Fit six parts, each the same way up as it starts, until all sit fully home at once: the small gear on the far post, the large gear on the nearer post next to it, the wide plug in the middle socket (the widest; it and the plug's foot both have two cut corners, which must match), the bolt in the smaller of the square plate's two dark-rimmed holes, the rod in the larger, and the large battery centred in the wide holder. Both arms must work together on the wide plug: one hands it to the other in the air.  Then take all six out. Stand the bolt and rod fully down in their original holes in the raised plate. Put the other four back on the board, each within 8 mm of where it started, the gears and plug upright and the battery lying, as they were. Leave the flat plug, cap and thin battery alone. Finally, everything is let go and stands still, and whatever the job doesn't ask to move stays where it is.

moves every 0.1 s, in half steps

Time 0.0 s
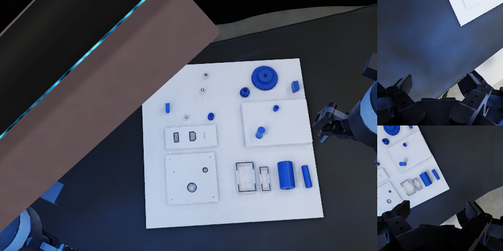C571 R570689309500600498590499457085 L447687273501600499591499458085

R496510509499498502500 L510506508
R495518519497496503500 L518512515
R487542544493492506500 L542528537503500499500
R481560561490490509500 L559540552505500498500
R475574578489488513500 L584556572
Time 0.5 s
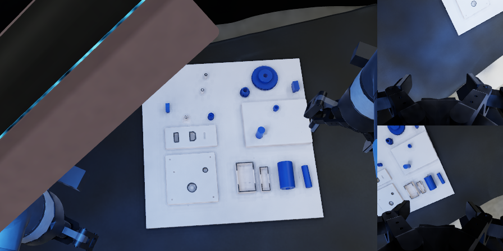C571 R568696316497600495592501460085 L453690279501600502591500458085

R474576580487488512500 L592562578505498498500
R473578582487486512500 L600568585505498498500
R474578580487486512500 L599568583505498498500
R473578582489486513500 L600568585505500498500
R475576583489486513500 L599568583505500498500
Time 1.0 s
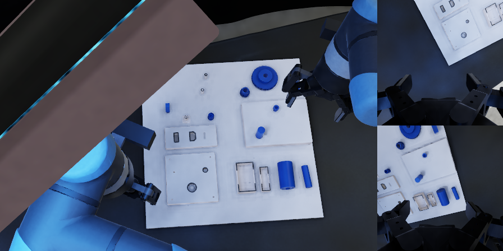C571 R562714336487598483595507470085 L477705301504600508591500459085

R473576582487486512500 L598568584505500498500
R474576580487486512500 L598568584504500500500
R475576578488486510500 L600568585505500498500
R476572574489488511500 L598566584507500498500
R481554555493490508500 L587560576
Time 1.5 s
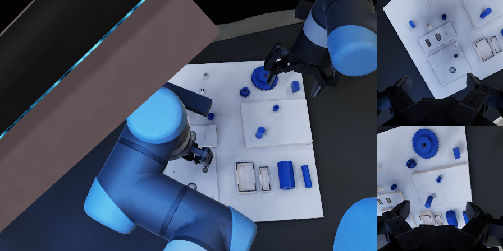C571 R556731355481594473597513479085 L500720320506599513591500459085

R487538536493494506500 L578552566504498500500
R493518512 L554536544
R496508505 L536526529
L515512512
L507508505
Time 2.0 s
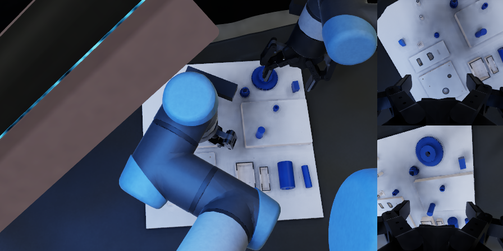C571 R555734358480594471597515481085 L509726329506599514592500460085

R499502497
R499502497 L501504498
L501504498
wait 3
R508510507494492498460
R515518516491486495460
R533538543479468488460
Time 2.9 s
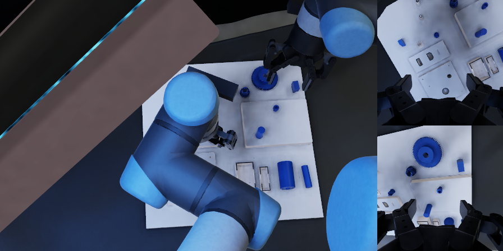C571 R557736360484593466598512486059 L509726329506599514592500460085

R546550560471456480460
R549554563469452480476
R542548552474460484485
R525540531486478492500
R513538518493490495500
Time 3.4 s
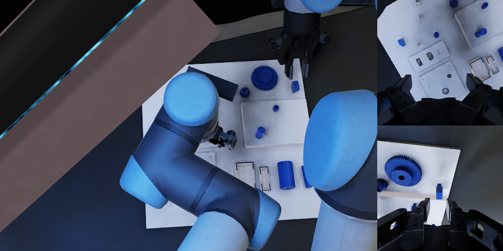C571 R565746370506585447599501513027 L509726329506599514592500460085

R503522503
R502510501
hold
hold
R502514501
R502528501
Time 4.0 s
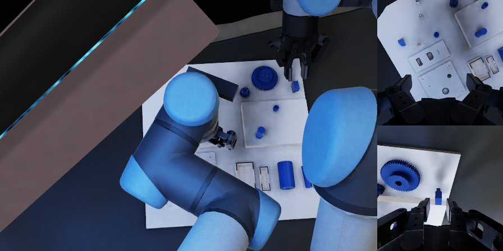C571 R566750371507585447599500514027 L509726329506599514592500460085

R500538500
R500538500
R501528498
R501518498
R501508498
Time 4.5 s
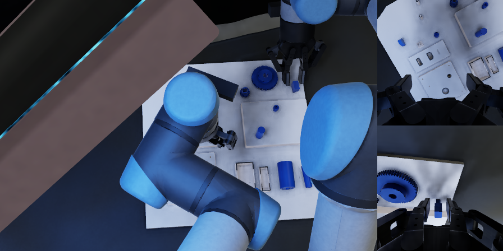C571 R566756371507585447599500514027 L509726329506599514592500460085

R500506500
hold
hold
hold
hold
R503498499500500500473
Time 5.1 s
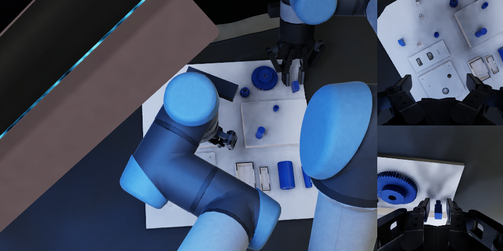C571 R566757371508585447599500514027 L509726329506599514592500460085

R503494499500500500473
R500482500500500500475
R500470500502500501490
R496450499502502501489
R493438497502502501489
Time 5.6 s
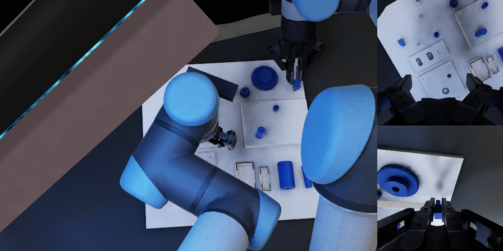C571 R565752370507585447599500514011 L509726329506599514592500460085

R469450486500510500490
R447466476502516501490
R414482457502528501490 L512504509503498499460
R397482446503534499490 L523508519503496499460
R385486437501538498490 L548518542505490498460
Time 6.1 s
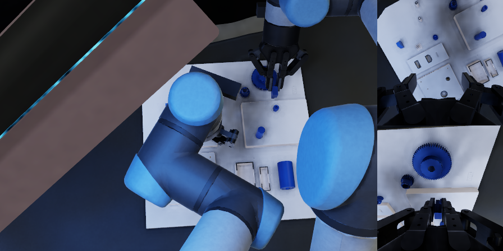C571 R549746362498585447600500495011 L512727331506599515592500462064

R382484438500538500490 L566522557505486498460
R394486442502534501490 L569526560507484498470
R404486449502530501490 L559526552505486498482
R434490464502520501490 L536526535505492498495
R455490477500514500490 L519528522
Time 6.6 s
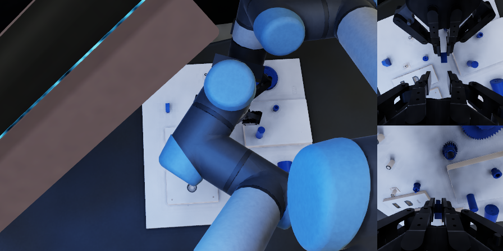C571 R528745350485585449596500473011 L524734341505598519596500471027

R482492491502506501490 L505516508
R491494496 L502506505
R498494499 L501498503
R500494500 L501496503
R500494500 L501496503
R500496500 L501496503
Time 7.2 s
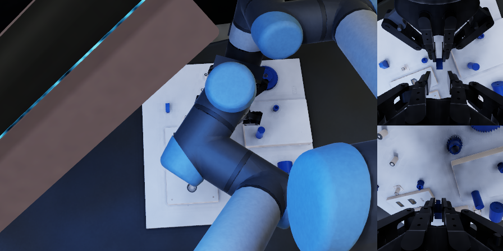C571 R527744349484585449596500471011 L524736341506598519596500471027

L501496503
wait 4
L501510503
L502522505
L502532507
L502534507
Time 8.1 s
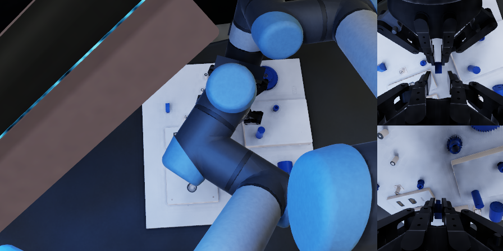C571 R526744349484585450596500471011 L525739343506598520596500471027

L499528504
L497522501
L496514499
L496512499
L496510499
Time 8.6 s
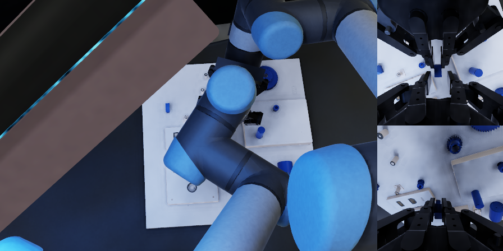C571 R526744349484585450596500471011 L525741344506598520596500470027

L496510499
L496508499499498502473
L496506499499498502473
L498504499499500502473
L501502498500500500487
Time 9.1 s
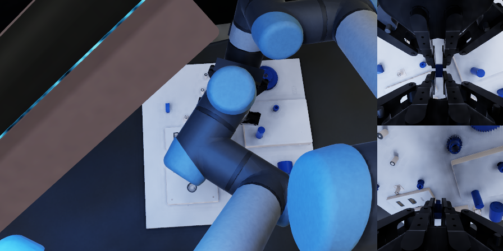C571 R527744349484585450596500471011 L525742344505598520596501471011

L501502498500500500489
L501502498500500500489
L501502498500500500489
hold
hold
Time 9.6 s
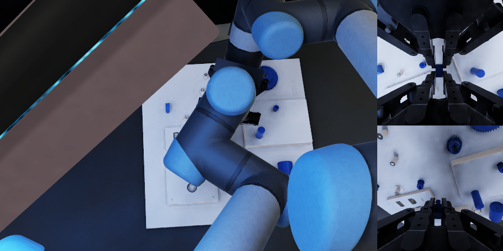C571 R527744349484585450596500471011 L525742344506598521596501471011

hold
hold
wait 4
R500498500500500500519
R500498500498500499519
R501486509498500499519
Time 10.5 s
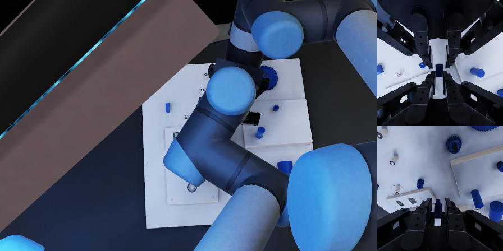C571 R527744349484585449596500471026 L525742344506598521596501471011

R504474517500500500509
R519460524502496501500
R533454525503490499500
R567468510504474500500 L489502494499494502490
R593488491507460498500 L480502490499490502490
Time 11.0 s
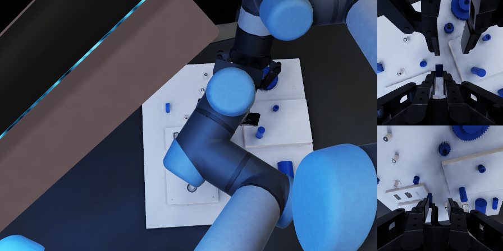C571 R534736352490585449598500481030 L524743343505598520596501473011

R602504468511442504540 L452502480500476500490
R590508459515434506540 L433500474501464498490
R562512444520420514539 L420502469501456498490
R542516435523412519525 L423504473501458498490
R524518426525404524512 L445514481503472499490
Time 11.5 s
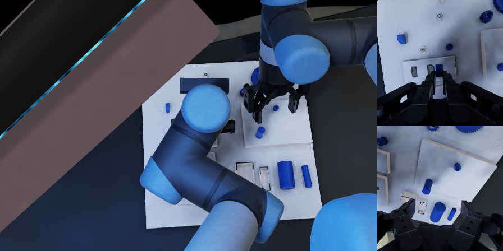C571 R550738340508592461592509539070 L509745336499598520600501499011

R523518423525402524500 L463522490503482499490
R521518422526398527500 L485524499502492501490
R522518421526398527500 L491524501
R521518422526400527500 L499512504
R520518424527402525500 L499504502
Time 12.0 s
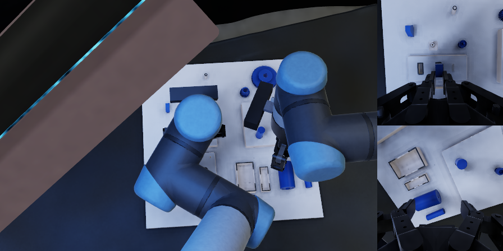C571 R555742322507599489533508594070 L506750335498598520600501505011

R516524440522420521500
R512532451518436515500
R508536473510466508500 L499496504
R505536487505484504500 L499496504
R503522499 L499496502
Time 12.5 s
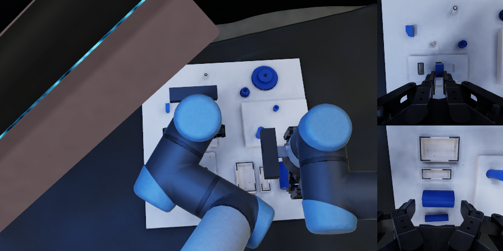C571 R557748314500600501496499600070 L506750335498598520600501505011

R501512498
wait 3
L501500503
L499504502
L500506500
L500508500
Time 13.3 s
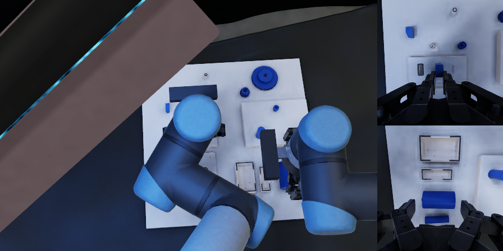C571 R557750314500600500496499600070 L506750336498598521600501505011

L501508498
L499508497
L499508497
L499510497
L499510497
L499506497
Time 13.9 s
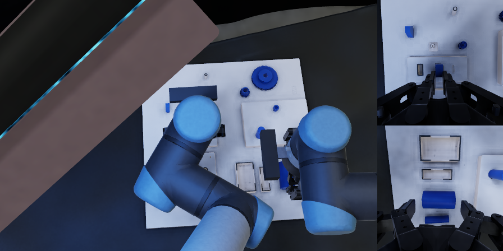C571 R557750314500600500496500600070 L506751336498598521600501505011

L501504498
L501504498
L499504497
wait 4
L500502500
hold
L502502501
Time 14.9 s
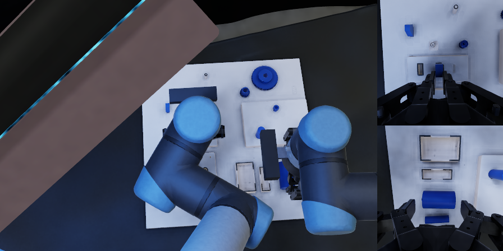C571 R557750314500600500496500600070 L506752336498598521600501505011

L502502501
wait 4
R502508501 L500502500
R501516503
R501522503 L500504500
R499522502 L500504500
R500516500 L500510500
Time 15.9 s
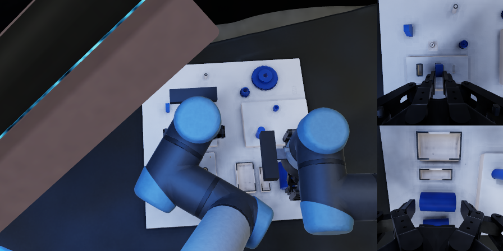C571 R557753314500600500497500600070 L506753336498598521600501505011

R500512500 L500512500
R500504500 L500510500
R498502499 L498504499
R500500500
hold
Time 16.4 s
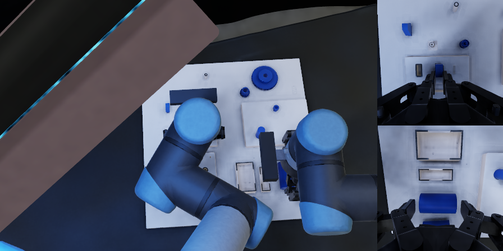C571 R557754314500600500497500600070 L506754336498598521600501505011

R500498500 L500502500500502500516
R498496499 L500502500500502500516
R498494499500498500460 L500488500500500500516
R500492500500498500460 L498474499501500498509
R499480502500500500460 L493452495
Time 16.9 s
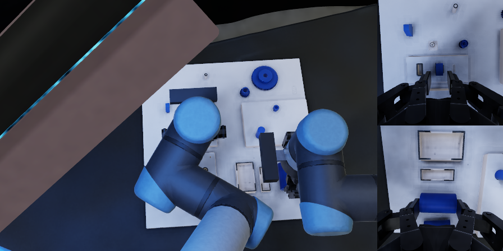C571 R557754314500600500496500600054 L506752335498598521600501505027

R500470504501500498460 L486438491
R496448505503500499460 L461436474497504501500
R492434503502498501460 L441444463496506500500
R466444504 L412448443496510500500
R445464505 L399444434496512499500
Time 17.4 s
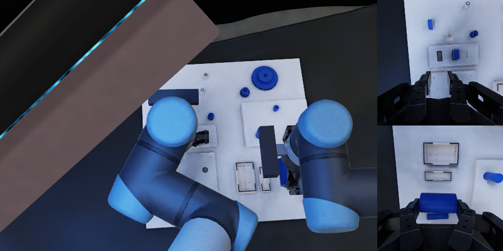C571 R554744314500600500496500600054 L494739327499598518600501500027

R414488501 L389440426496514500500
R399496500500498500490 L389440426494514500500
R410506500 L388440423494514500500
R430510503 L388440423494514500500
R466516504 L388440423496514500500
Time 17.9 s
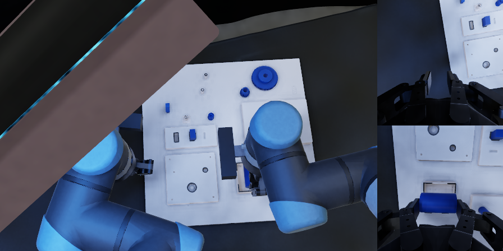C571 R536745313500600499495501600054 L469726310501599514599501489027

R483522504 L387440425496514500500
R497514503 L400448432496512500500
R497506501 L412454439496510500500
L441468458498506499500
L459474474498504499500
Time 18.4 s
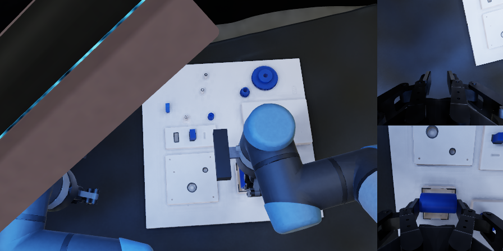C571 R535747313500600500495500600054 L450717297501599510598501481027

L483486489
L493492497
L500496500
hold
L500496500
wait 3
R499504502
R499510502
R499516502
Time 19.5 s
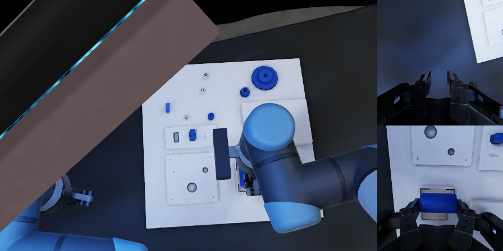C571 R535748314500600500495500600054 L448716296501600510598501480027

R501518498
R501522496
R501524496
R501526496
R500500500500500500490
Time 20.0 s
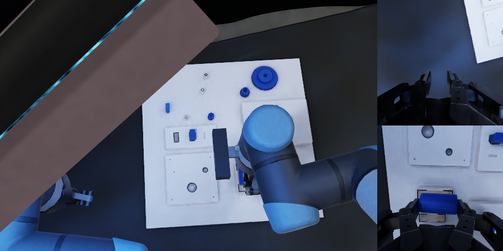C571 R534750315499600501495499600056 L448716296501600510598501480027

R500500500
R500480500502500501460
R501486496500500500460
R501492496500500500460
R501496498
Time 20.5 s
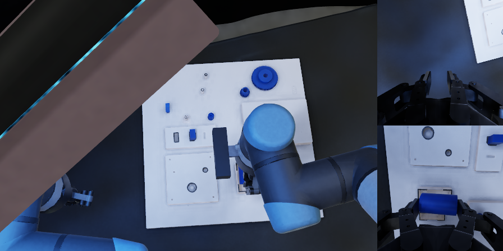C571 R534747315499600502495498600056 L448716296501600510598501480027

hold
hold
R502506494490500498490
R504512491475500497490
R504514489471500498490
R503510493481500499490
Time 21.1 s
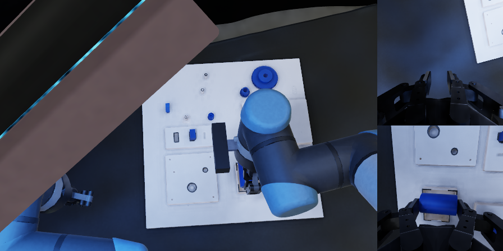C571 R535749314500599489494511599056 L448716296501600510598501480027

R501504496494500500490
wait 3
R502504501
R502504501
R500506500
R500506500
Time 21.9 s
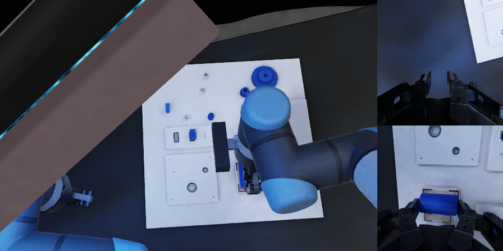C571 R535749314500599488494512599056 L448716296501600510598501480027

R500506500
R501506498
R501506498
R501508498
R501506498
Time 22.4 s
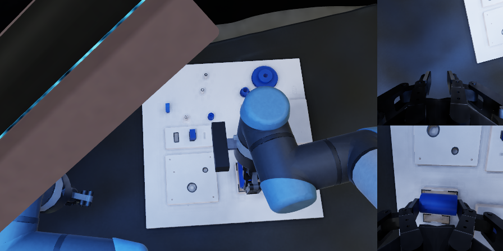C571 R534750314500599488494512599056 L448716296501600510598501480027

R501506496
R501504496
R501504496
R501502496
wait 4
R500504500
R500506500
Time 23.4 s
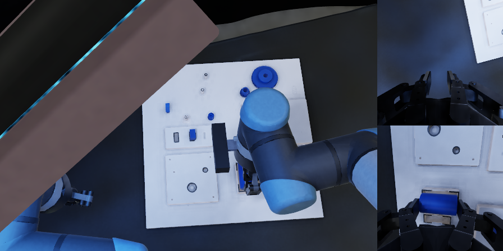C571 R535751313501599488494512599056 L448716296501600510598501480027

R500510500
R500510500
R500510500
R500510500
R500508500
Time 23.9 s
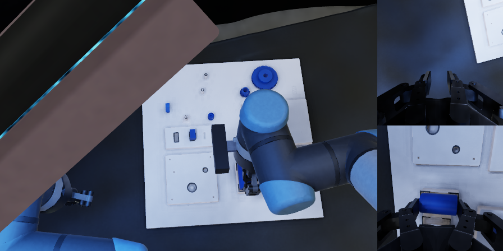C571 R535753314500599488494512599056 L448716296501600510598501480027

R500508500
R500504500
hold
hold
hold
